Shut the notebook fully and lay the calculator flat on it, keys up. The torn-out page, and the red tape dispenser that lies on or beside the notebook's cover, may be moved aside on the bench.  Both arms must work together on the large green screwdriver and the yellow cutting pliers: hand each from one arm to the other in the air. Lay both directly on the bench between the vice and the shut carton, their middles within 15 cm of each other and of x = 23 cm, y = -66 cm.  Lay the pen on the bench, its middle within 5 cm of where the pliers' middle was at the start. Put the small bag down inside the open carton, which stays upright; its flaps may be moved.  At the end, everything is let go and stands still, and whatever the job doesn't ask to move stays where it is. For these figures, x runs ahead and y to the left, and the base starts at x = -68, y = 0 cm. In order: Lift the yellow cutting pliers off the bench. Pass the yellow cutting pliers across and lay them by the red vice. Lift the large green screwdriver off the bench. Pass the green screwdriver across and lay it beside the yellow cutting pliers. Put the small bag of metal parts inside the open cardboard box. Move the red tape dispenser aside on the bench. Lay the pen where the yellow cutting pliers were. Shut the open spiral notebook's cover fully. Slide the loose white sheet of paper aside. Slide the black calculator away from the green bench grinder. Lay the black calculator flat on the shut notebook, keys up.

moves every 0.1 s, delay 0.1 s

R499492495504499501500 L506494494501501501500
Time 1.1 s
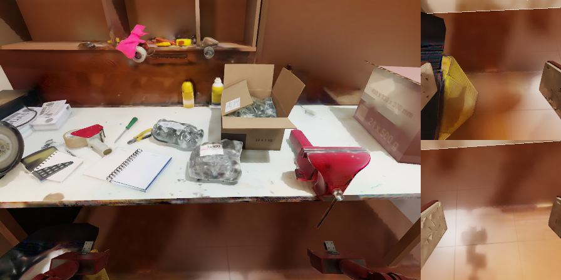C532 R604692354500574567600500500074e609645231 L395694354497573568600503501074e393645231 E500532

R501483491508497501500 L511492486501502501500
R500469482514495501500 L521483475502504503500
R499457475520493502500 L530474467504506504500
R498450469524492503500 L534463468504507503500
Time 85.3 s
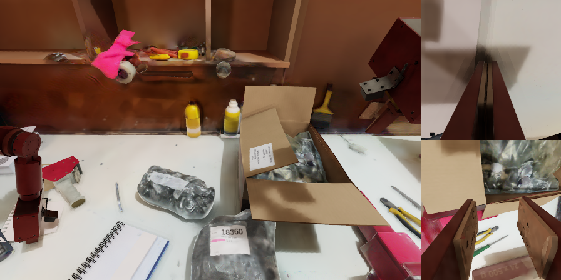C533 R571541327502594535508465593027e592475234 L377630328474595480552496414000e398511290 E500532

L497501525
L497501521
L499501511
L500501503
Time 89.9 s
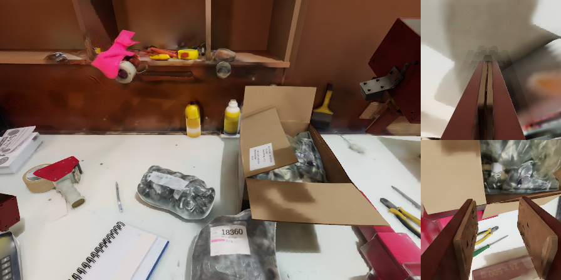C533 R571541327502594535508465593027e592475234 L358629319488596474598508484000e394512291 E500532

L522499488498508499500e518492496
L522499488498507499500
L521499487497507499500
L520500487497507499500
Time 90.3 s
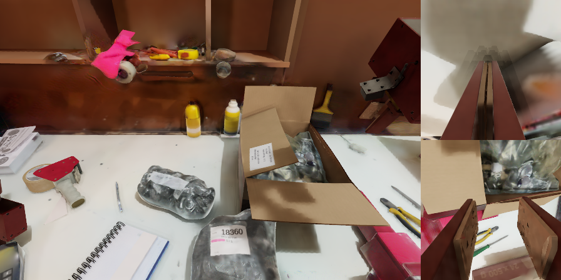C533 R571541327502594535508465593027e592475234 L367628314487595472596505473000e400508289 E500532

L520500487498508498500
L520499485498508498500
L520499485498507499500
L519500484497507499500
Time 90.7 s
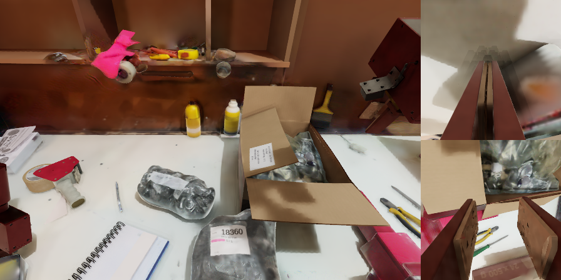C533 R571541327502594535508465593027e592475234 L374628308486594470593502464000e404505287 E500532

L518500484497508499500
L516499485498507499500
L515499486498506499500
L508500492499503500500
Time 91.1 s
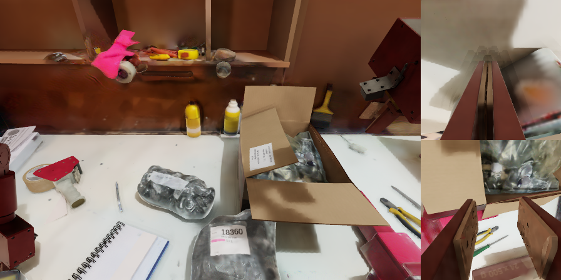C533 R571541327502594535508465593027e592475234 L382628302484594468589499454000e408503284 E500532

L502500498
hold
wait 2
L501492504
L502485508
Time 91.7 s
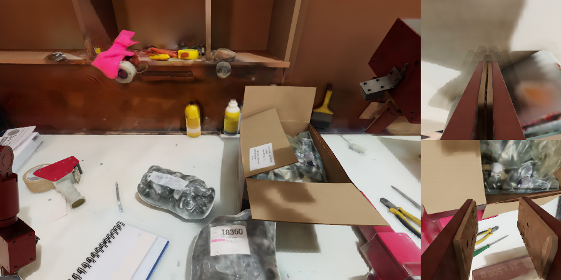C533 R571541327502594535508465593027e592475234 L383627301484593468588499452000e410501283 E500532

L503473513
L504464516
L503469512
L502477506
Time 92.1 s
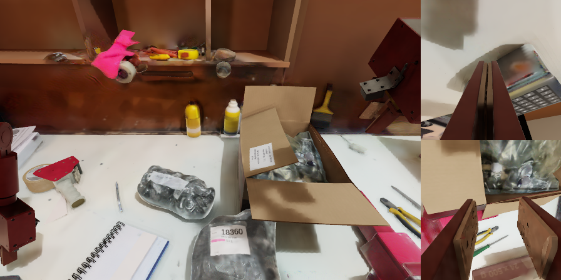C533 R571541327502594535508465593027e592475234 L384616306484593468588499452000e411499280 E500532

L501488502
L500497501
hold
hold
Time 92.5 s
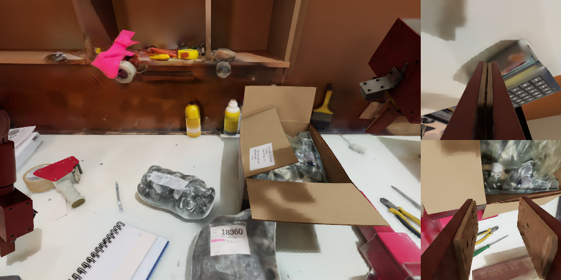C533 R571541327502594535508465593027e593475234 L385612307484593468588499453000e412497277 E500532

B496495503
B493491505
B490487507
B488485508
B488484508
B488484509
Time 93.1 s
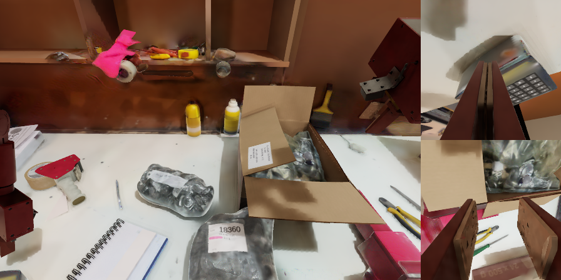C532 R571545334502594535507465594027e594479241 L386616311484593468589499454000e413500283 E500532

B488484509
B488484509
B487485509
B487485509
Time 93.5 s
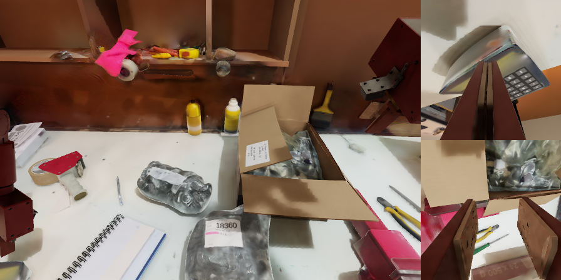C533 R572542331502594535507465594027e595476238 L386613309484593468589499454000e413498280 E500532

B487485509
B488484509
B488484509
B488484509
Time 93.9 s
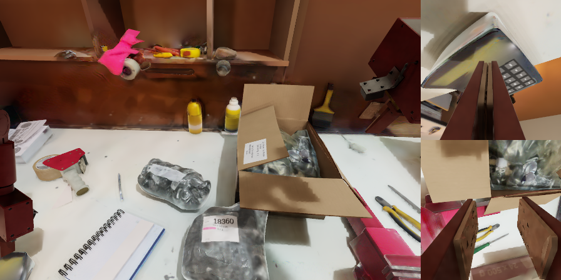C533 R573544331502594535507465593027e596478238 L388615309484593468588499453000e415500280 E500532

B488484509
B488485509
B488485509
B488485509
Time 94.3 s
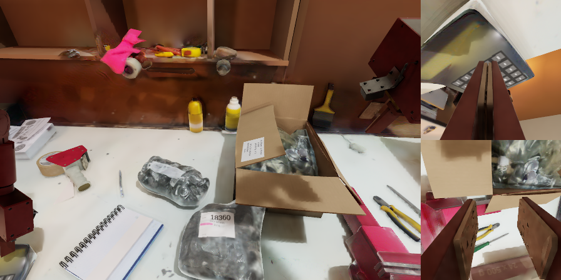C532 R572541334502594535507465593027e594475241 L386612313484593468588499453000e413496284 E500532

B488485509
B488484509
B488484509
B488484508
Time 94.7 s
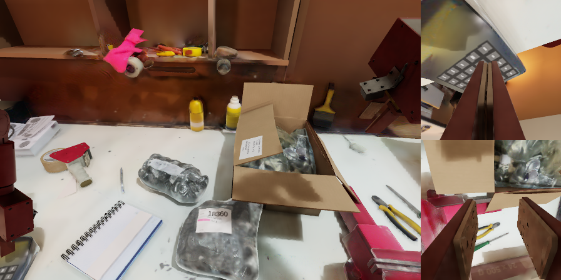C533 R573544329502594535507465594027e596478236 L388615306484593468589499454000e415500278 E500532

B487484508
B487485509
B487485509
B488485509
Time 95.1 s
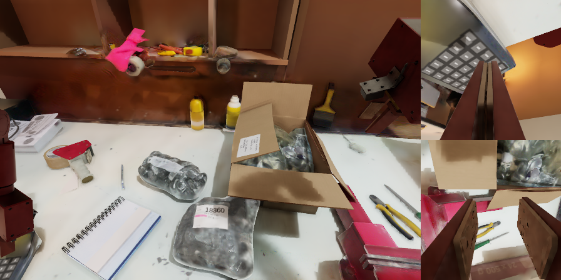C533 R574543332502594535507465594027e596477239 L388614310484593468589499454000e415499281 E500532

B488485509
B488484509
B488484509
B488484509
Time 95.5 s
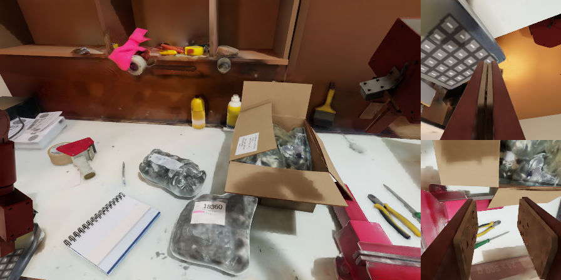C533 R574544329502594535507465594027e596478236 L388615307484593468589499453000e415499278 E500532

B488484509
B488485509
B488485509
B487485509
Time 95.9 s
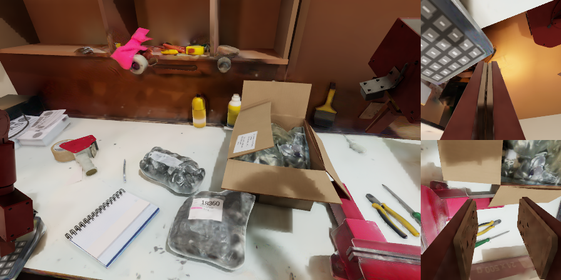C532 R572542330503594535508465593027e594476237 L386613311484593468588499452000e413498281 E500532

B487485509
B487485509
B488484509
B488484509
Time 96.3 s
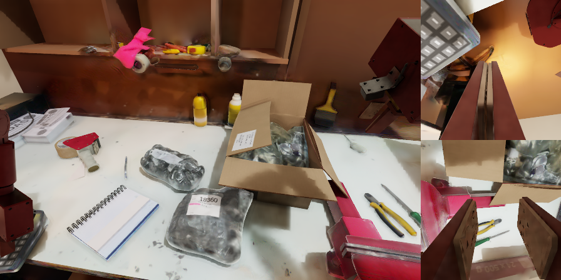C532 R569542326503594535508465593027e591476233 L383613307484593468588499452000e410498278 E500532

B488484509
B488484509
B488485509
B488485509
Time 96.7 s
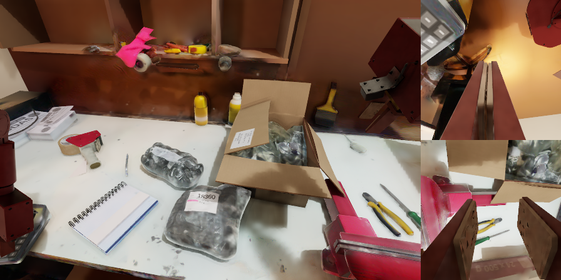C533 R576546331502594535507465593027e599480238 L391617310484593468588499453000e418501281 E500532

B488485509
B487485509
B487485509
B487485509
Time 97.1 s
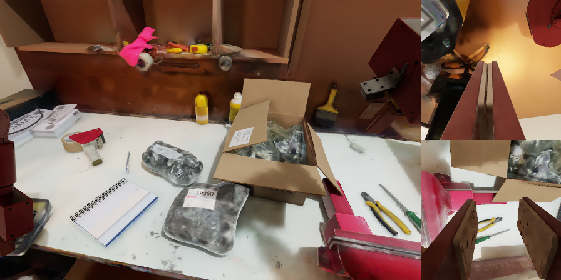C532 R570540328502594535507465593027e592474235 L384611306484593468588499453000e411496277 E500532

B488484509
B488484509
B488484509
B488485508
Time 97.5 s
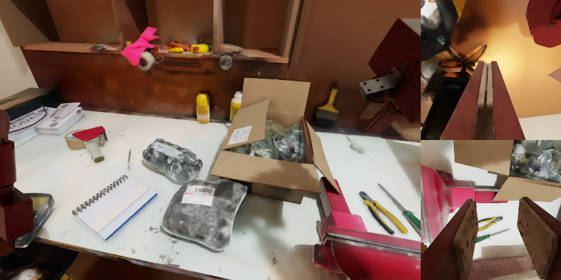C533 R571544333503594535508465593027e592478240 L385615314484593468588499452000e411499284 E500532

B490489506
B493493504
B496496502
hold
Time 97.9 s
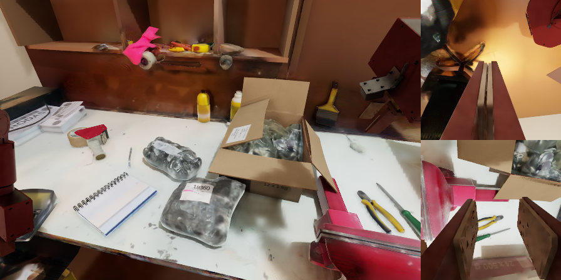C532 R573540332502594535507465594027e596474240 L388611311484593468588499453000e414496282 E500532

hold
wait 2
L498500500501497496540
L497501500502494492540
L494502501504488484527
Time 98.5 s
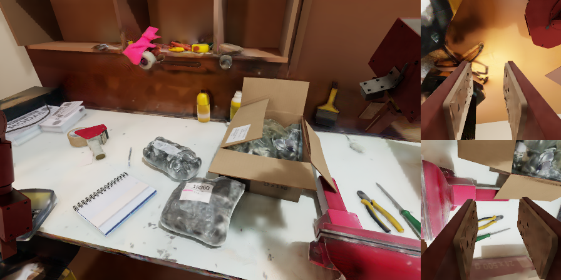C532 R573540333502594535507465593027e595474240 L387611311488594468589497455030e410495282 E500532

L492502503505483478507
L490502503506480474500
L489503503507479472500
L489503503508478472500
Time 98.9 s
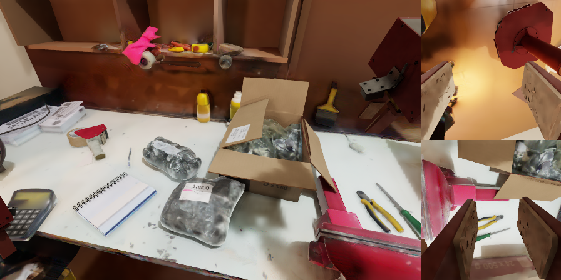C532 R572543330502594535508465593027e593477237 L382615312525594477592469476047e381498278 E500532

L489503504508477472500
L488503505508477473500
L488504504509476474500
L488505505510475475500
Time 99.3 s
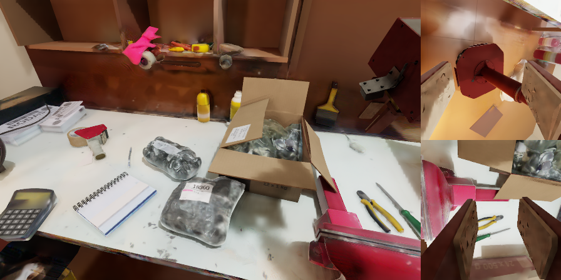C533 R571541328502594535507465594027e594475235 L376615307567574508574433502047e347507257 E500532

L487507505511474477500
L487508506512473479500
L487508506511472479500
L486510506511472481500
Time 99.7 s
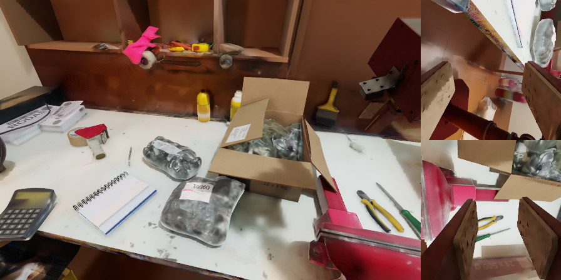C533 R571541328502594535506465594027e594475235 L370619309575546548546412513047e329522246 E500532

L485512506512471482500e497532526
L483516504510469483500e496542528
L483519502509469484500
L484517502509471486500
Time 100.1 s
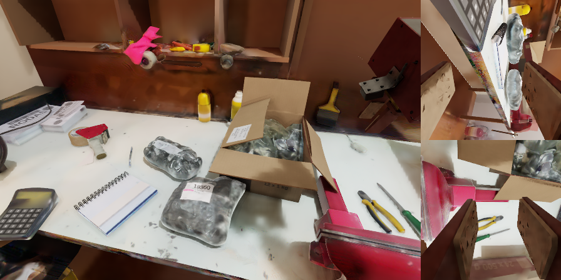C533 R571541328502594535507465594027e594475235 L364623312554517583518402508047e324539248 E500532

L486514502509473486500
L490511501507481489500
L493508501504488493500
L497503501502494497500e500513499
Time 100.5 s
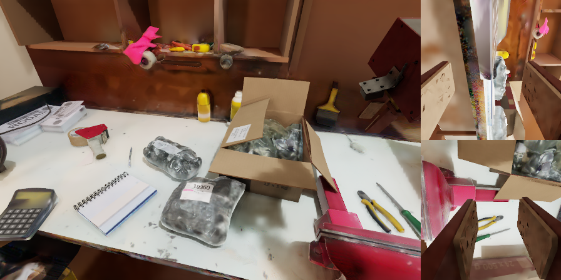C533 R571541328502594535507465594027e594475235 L359628313529501596501400501047e320557243 E500532

hold
L500504497
hold
hold
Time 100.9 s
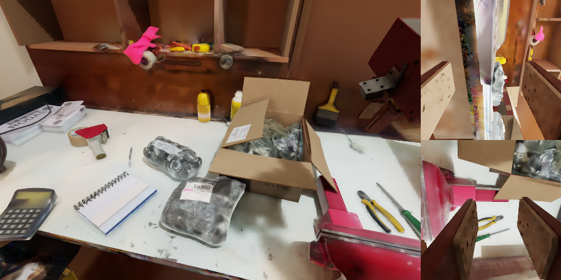C533 R571541328502594535507465594027e594475235 L359628313527500596499400500047e320560243 E500532

hold
hold
hold
L503501510
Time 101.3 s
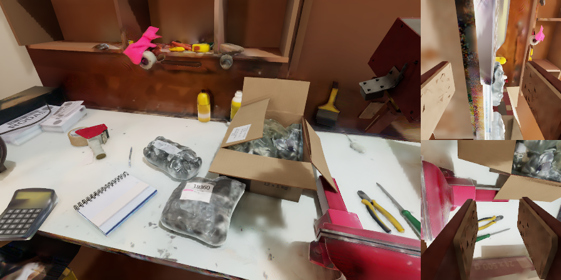C533 R571541328502594535507465594027e594475235 L359628313527500596499400500047e320560243 E500532

L505502519500498500500
L506501526
L508500529
L507499526
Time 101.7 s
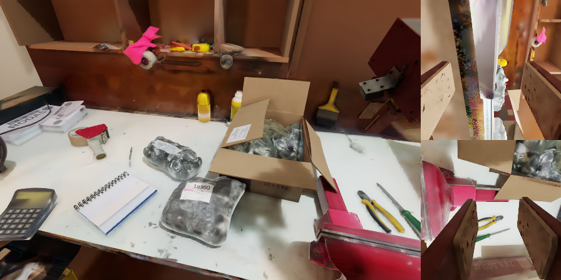C533 R571541328502594535507465594027e594475235 L361629321526500597500400500047e319562241 E500532

L506499522
L503499512500500500460
L501499504500500500460
L500500500500500500477
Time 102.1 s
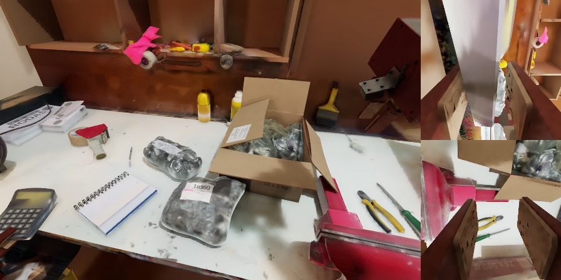C533 R571541328502594535507465594027e594475235 L363629328526500597500400500018e319564239 E500532

L500500500500500500483
L500500500500500500483
L500500500500500500483
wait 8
L501491501
L502482501
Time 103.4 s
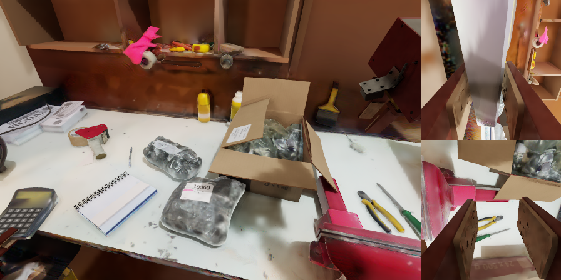C533 R571541328502594535507465594027e594475235 L364628328526501597500400501018e319562240 E500532

L507473502500503500490
L512467502501507500490
L525472501501518501490
L536479500500527501490
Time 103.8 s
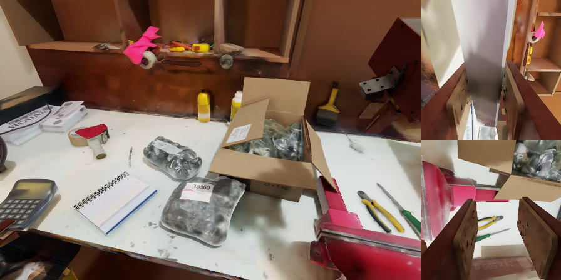C533 R571541328502594535507465594027e594475235 L368618329534500594499400501018e320553244 E500532

L543485499500531501490e506486508
L547489499501532501490e501503502
L556500497501525501490
L563505497501517501490
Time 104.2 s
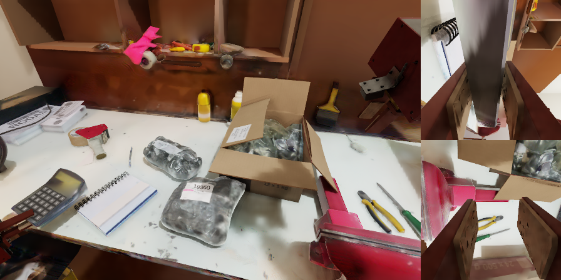C533 R571541328502594535507465594027e594475235 L390612329573500568501400500018e321555242 E500532

L560512498500506500490
L552516500501498500490
L533519501
L514523502e511540493
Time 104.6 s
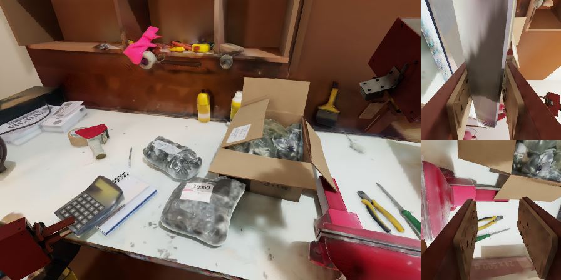C533 R571541328502594535506465594027e594475235 L411619328576500564499400501018e321581229 E500532

L504519502e507524496
L502511501
L500504500
hold
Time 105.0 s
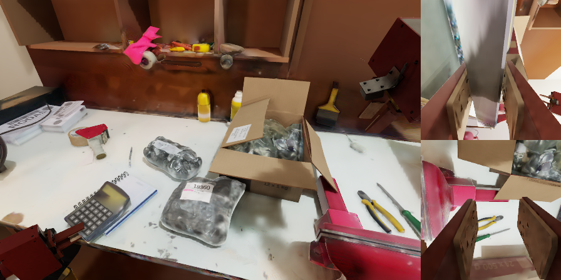C533 R571541328502594535507465594027e594475235 L412624329576500564500400500018e323589228 E500532

hold
hold
L501500500501499501519
L501499500501499501519
L500500500500499500509
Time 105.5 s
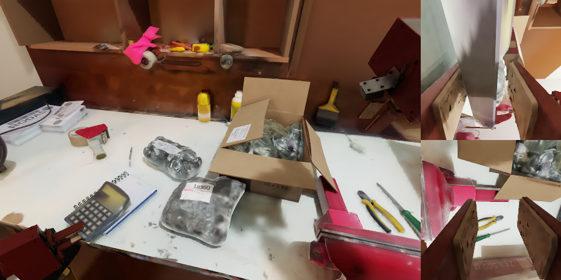C533 R571541328502594535507465594027e594475235 L412624329576500565501400499032e323589228 E500532

hold
L494500491
L489499481
L487502477
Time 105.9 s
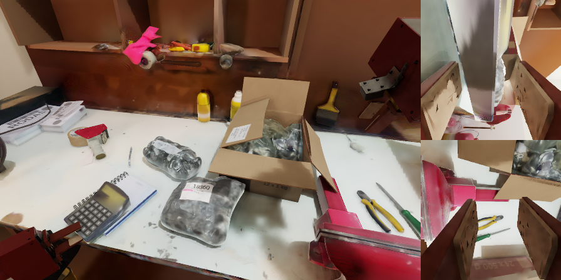C533 R571541328502594535507465594027e594475235 L411624326576499566500400499037e322588226 E500532

L486502476
L492501486497502503500
L499501496495505507500
L501497501493510513500
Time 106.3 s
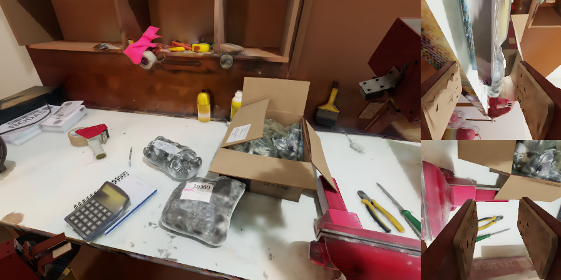C533 R571541328502594535506465594027e594475235 L406624319578505563504400502037e319576225 E500532

L500495502490513517500e499466508
L502497500489515520500
L501498500489516521500
L502497506493512516500
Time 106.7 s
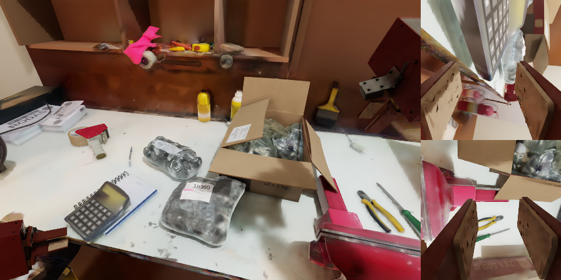C533 R571541328502594535506465594027e594475235 L406621320584531546527405515037e319565229 E500532

L505496511497508511500
L510497516499504505500
L513498520
L514500520
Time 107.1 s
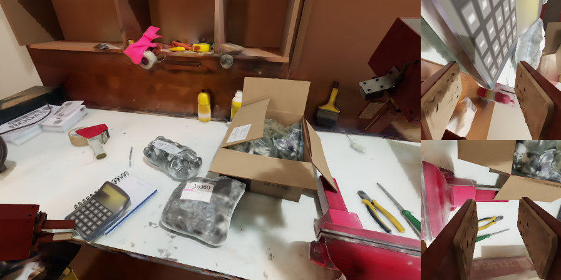C533 R571541328502594535507465594027e594475235 L409620325583544535541410517037e322556241 E500532

L514500520
L513500517
L511501515
L499497505
